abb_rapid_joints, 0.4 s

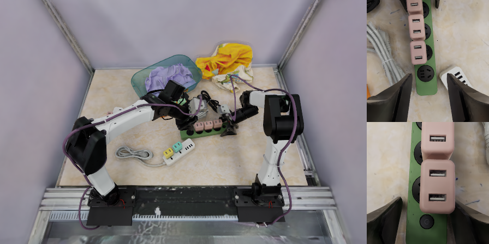R joints 1 121 74 -59 -55 -109, 319 -178 19, -18 82 -54, 98 21 -1, 64. L joints -41 103 79 -28 30 33, 290 -37 136, 7 -73 -68, -100 -10 0, 46. Camera -112 -22 857, 49 3 -87, 0 -100 -3
T_ROB_R: MoveAbsJ [1.3,120.5,74.2,-59.4,-55.1,-109.2], vmax, fine, tool0;
T_ROB_R: g_MoveTo 63.6;
T_ROB_L: MoveAbsJ [-40.9,102.6,78.7,-28.3,30.2,32.9], vmax, fine, tool0;
T_ROB_L: g_MoveTo 46.0;

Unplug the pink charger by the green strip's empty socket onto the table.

T_ROB_R: MoveAbsJ [5.3,119.3,71.4,-50.8,-56.0,-101.2], vmax, fine, tool0;
T_ROB_R: g_MoveTo 56.3;
T_ROB_L: g_MoveTo 45.7;
